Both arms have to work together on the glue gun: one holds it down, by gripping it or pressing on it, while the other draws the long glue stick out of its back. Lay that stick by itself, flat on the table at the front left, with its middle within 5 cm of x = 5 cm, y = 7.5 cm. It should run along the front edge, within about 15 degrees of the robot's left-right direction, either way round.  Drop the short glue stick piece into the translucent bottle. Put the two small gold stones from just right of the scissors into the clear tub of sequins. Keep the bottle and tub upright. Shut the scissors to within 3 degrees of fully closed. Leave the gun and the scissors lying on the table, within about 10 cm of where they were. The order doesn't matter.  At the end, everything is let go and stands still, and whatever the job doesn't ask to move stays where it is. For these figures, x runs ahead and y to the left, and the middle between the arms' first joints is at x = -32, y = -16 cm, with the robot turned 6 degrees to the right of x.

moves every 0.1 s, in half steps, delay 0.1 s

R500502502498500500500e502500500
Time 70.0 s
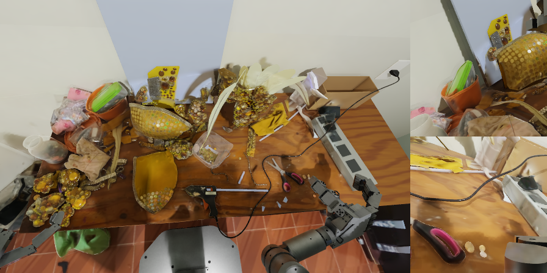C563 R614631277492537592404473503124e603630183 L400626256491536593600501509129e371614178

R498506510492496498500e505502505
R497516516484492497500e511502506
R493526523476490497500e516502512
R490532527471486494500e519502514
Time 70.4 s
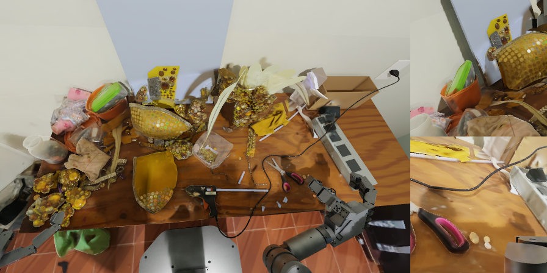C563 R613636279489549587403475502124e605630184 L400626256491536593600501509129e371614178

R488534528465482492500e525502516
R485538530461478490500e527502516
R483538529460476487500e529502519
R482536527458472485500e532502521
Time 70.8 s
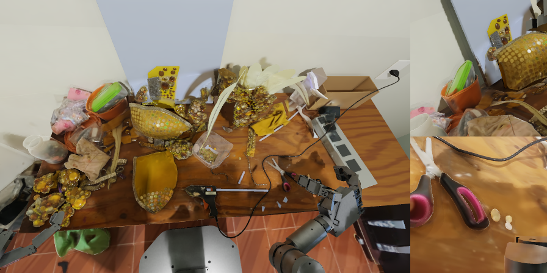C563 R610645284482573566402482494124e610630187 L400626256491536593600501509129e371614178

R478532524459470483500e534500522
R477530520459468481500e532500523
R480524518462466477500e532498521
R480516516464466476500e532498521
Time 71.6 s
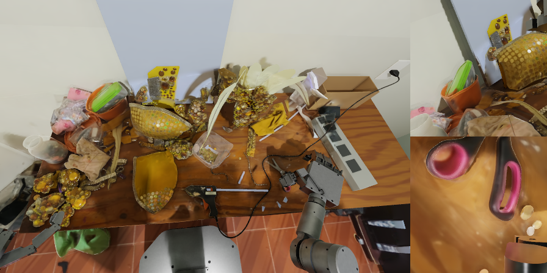C563 R603654290495599511411500454124e622630195 L400626256491536593600501509129e371614178

R488496510486474481500e523496515
R490494508489478485500e517496514
R492494507492484488500e514496511
R495494505495490493500e507498508
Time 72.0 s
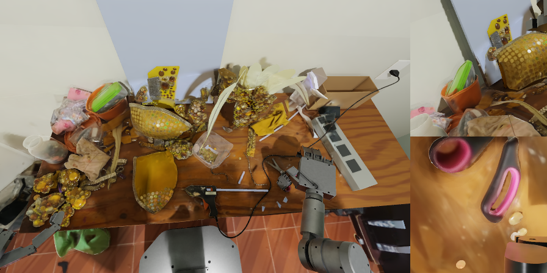C563 R601654291505600501420505440124e626629197 L400626256491536593600501509129e371614178

R499496504e503498505
R499496504
R500496502
R500496502
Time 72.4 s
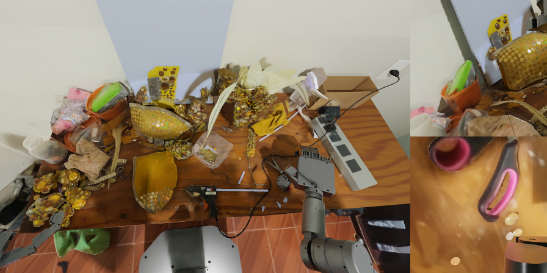C563 R600653291506600501421505438124e627629196 L400626256491536593600501509129e371614178

R500498502
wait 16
R516516485500504500500e508502483
R541546454500510500500e523502450
R547552445500510500500e527500442
R525526469e515500470
R506506493
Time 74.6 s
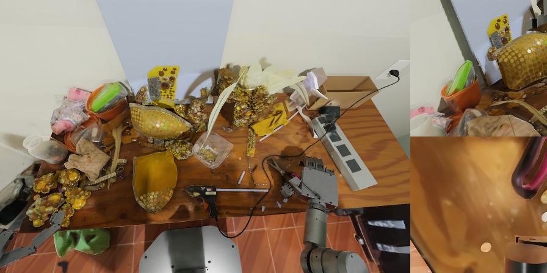C563 R607661283506600500418505443124e630629190 L400626256491536593600501509129e371614178

hold
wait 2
R500504502500500500481
R500508502500500500481
R500508502500500500507
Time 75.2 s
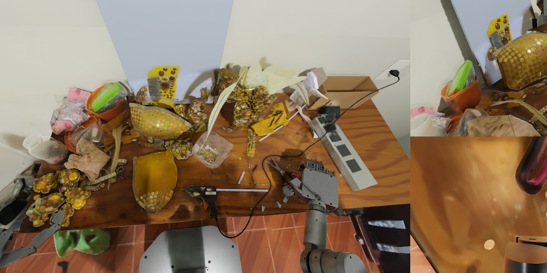C563 R607662283506600501418505443102e630629189 L400626256491536593600501509129e371614178

R500508502
R500508502
R500508502
R500506502
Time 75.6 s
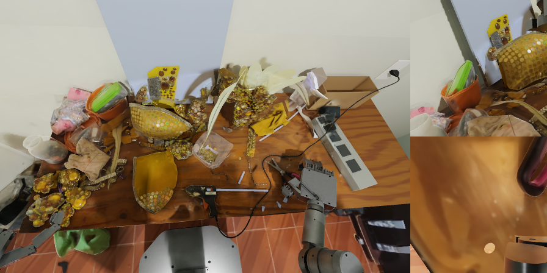C563 R607663284506600501418506443102e630629189 L400626256491536593600501509129e371614178

R500504502
R500506502
R500506502
R500504502500500498478
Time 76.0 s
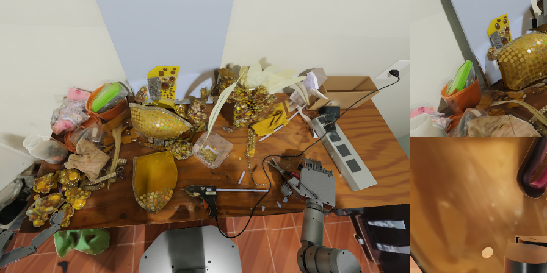C563 R607664285506600502418506443101e630629190 L400626256491536593600501509129e371614178

R498504502500500498478
R498504502498500500509
R497502503
R497502503
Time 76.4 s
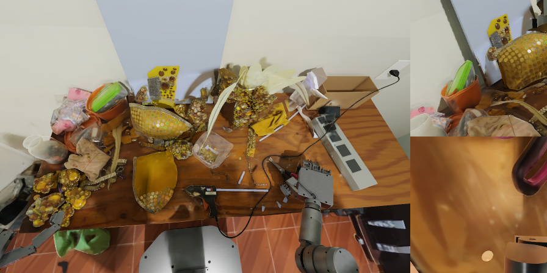C563 R607664285507600501419506442077e630629190 L400626256491536593600501509129e371614178

R500502502
R500504502500500500491
R499504504500500500491
R499504504
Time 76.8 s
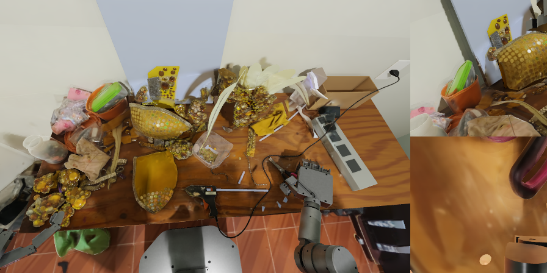C563 R607665286507600501418506443069e629629191 L400626256491536593600501509129e371614178

R500502502500500500491
R500500500500500500490
hold
hold
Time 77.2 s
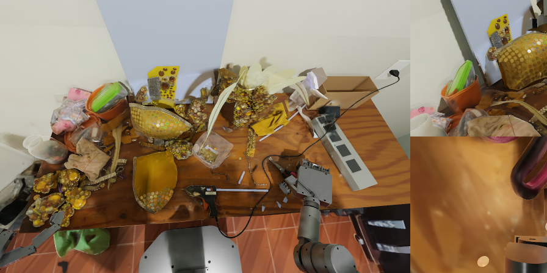C563 R606665286507600501418506443062e629629191 L400626256491536593600501509129e371614178

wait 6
R500498498500500500523
R499494496500500500523
R501484496500500500515
R500474498500500500510
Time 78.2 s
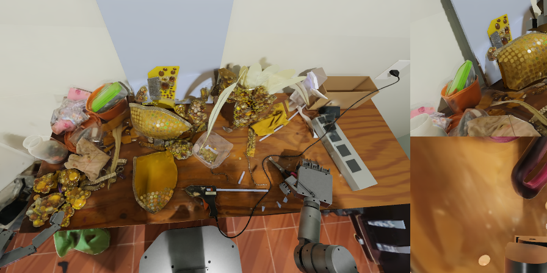C563 R606664286507600501419506442080e629629191 L400626256491536593600501509129e371614178

R500470498500500500505
R500478498
R501480496502500502540
R501476494502500500539
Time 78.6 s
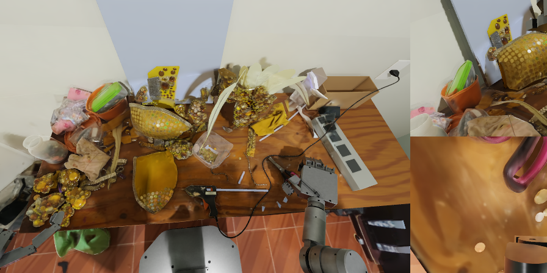C563 R606659285506600501419506442105e629629191 L400626256491536593600501509129e371614178

R501472494500500500518
R501472494
R501472494
R501472494
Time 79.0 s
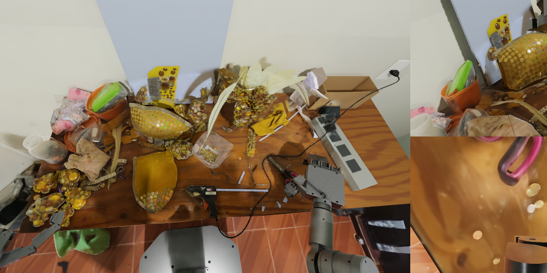C563 R606653284506600501419506442121e630629191 L400626256491536593600501509129e371614178

R501484496
R500496498
hold
hold
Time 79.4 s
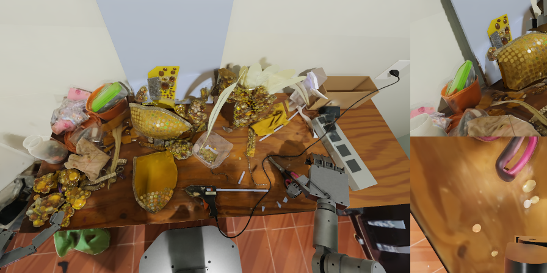C563 R606651283506600501419506442121e630629191 L400626256491536593600501509129e371614178

hold
R502498502e502500500
R507494508507500497500e508498502
R513492517513500497500e518496504
R521488525518498494500e527494506
R526482530522496493500e536490506
R527476535526494491500e541488507
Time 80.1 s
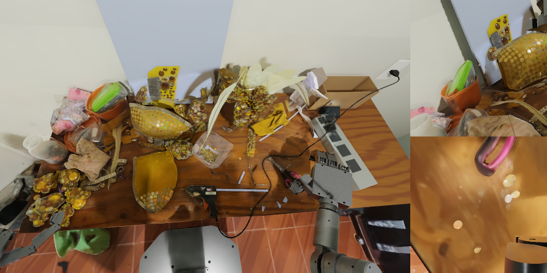C563 R610648288509599514419515443121e635627192 L400626256491536593600501509129e371614178

R524472540529490490500e547484510
R522468542531484488500e550480513
R516464540534480487500e557476512
R508462539534474485500e556472514
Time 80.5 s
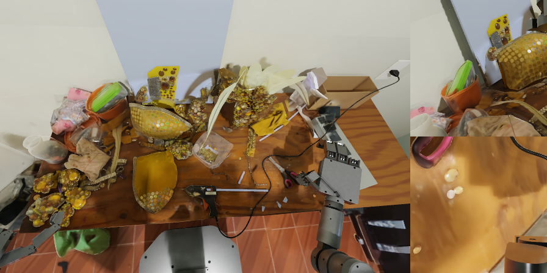C563 R615642297513592538427534441122e646623194 L400626256491536593600501509129e371614178

R500464537532468484500e558468517
R492468529528464486500e558464517
R483476521524460485500e557460519
R479484514520456484500e555456520
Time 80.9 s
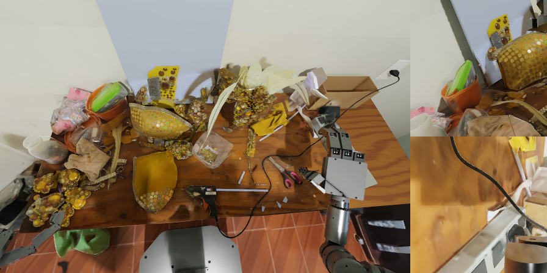C563 R612635303507580559448553434122e657616197 L400626256491536593600501509129e371614178

R476494507514454483500e551454519
R476506499508454481500e547454518
R477516491502456482500e543454520
R483524484498458481500e539452519
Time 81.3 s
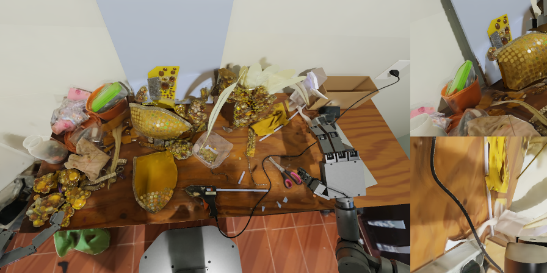C563 R607636303494576564479562425122e667607201 L400626256491536593600501509129e371614178

R488530479494460480500e535454518
R494534478492466480500e530458515
R501536478490470481500e524462513
R505534479489474485500e520466513
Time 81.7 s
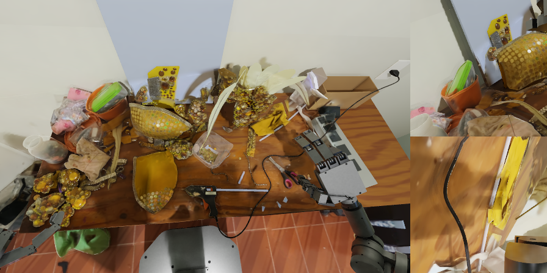C563 R605643298487581557507558419122e674598204 L400626256491536593600501509129e371614178

R508528483490480488500e516472512
R509520488494488490500e511480506
R506510493497494493500e505488503
R501504496e502494500
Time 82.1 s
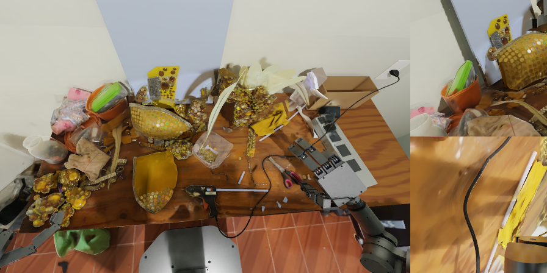C563 R606647296487585552519553418122e676594206 L400626256491536593600501509129e371614178

hold
hold
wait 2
R506504510
R512508521
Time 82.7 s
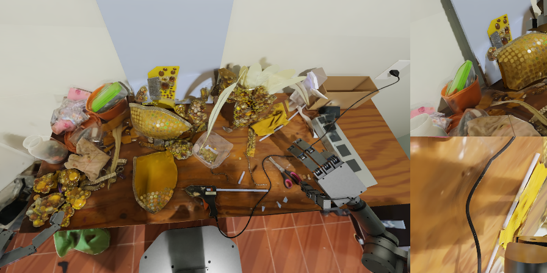C563 R607648296488585551520553417122e676594207 L400626256491536593600501509129e371614178

R513506525
R513506525
R513506523
R512504521
